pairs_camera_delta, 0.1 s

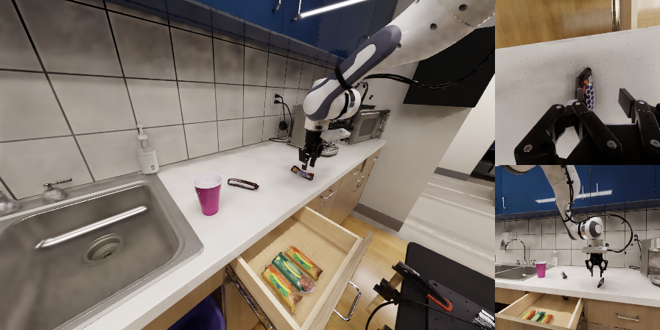R 274 5 705, -1 90 43, -83 23 -50, 50. Camera 553, 3 -91 -42

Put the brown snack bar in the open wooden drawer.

position x=-10 y=-1 z=+25 rotation rx=-0.6 ry=-0.3 rz=+1.0 grip=-1
